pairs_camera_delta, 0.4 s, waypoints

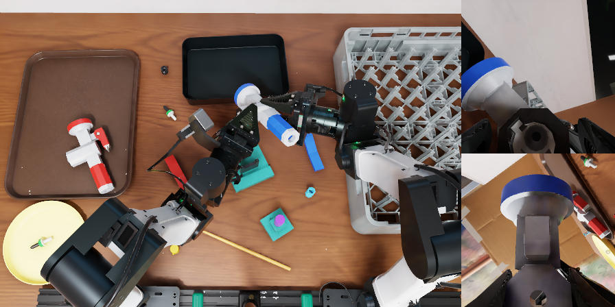R 73 -90 799, -94 -22 25, -3 81 59, 36. L 31 -78 778, 41 -85 32, 34 -18 -92, 58. Camera 898, 0 -34 -94

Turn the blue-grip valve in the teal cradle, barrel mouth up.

R: position x=+0 y=+0 z=+0 rotation rx=-0.2 ry=+0.1 rz=-0.2 grip=-36 | L: position x=+0 y=+0 z=+1 rotation rx=-0.3 ry=-0.1 rz=+0.3 grip=-1
